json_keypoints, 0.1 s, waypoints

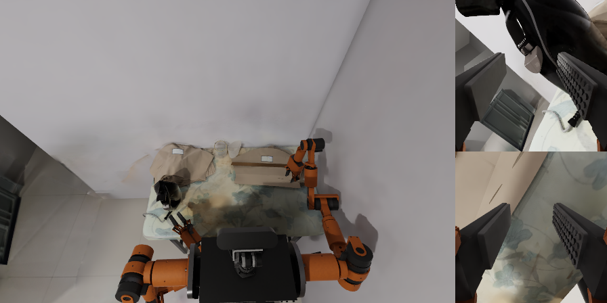R 506 -314 173, 0 0 -100, -92 -40 0, 41. L 305 341 174, 77 63 8, 49 -50 -71, 50. Camera -93 35 1338, 57 1 -82, -3 -100 -3
{"right": {"points": [505.4, -313.5, 293.3, 533.5, -301.3, 173.4, 477.9, -325.8, 173.2]}, "left": {"points": [212.6, 265.4, 163.6, 322.2, 323.6, 149.0, 288.3, 358.5, 198.6]}}

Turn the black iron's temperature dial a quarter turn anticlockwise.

{"right": {"points": [505.2, -311.3, 293.4, 534.2, -298.1, 173.5, 477.1, -323.4, 173.2]}, "left": {"points": [208.6, 273.4, 157.6, 322.9, 322.8, 142.0, 287.6, 364.9, 191.8]}}
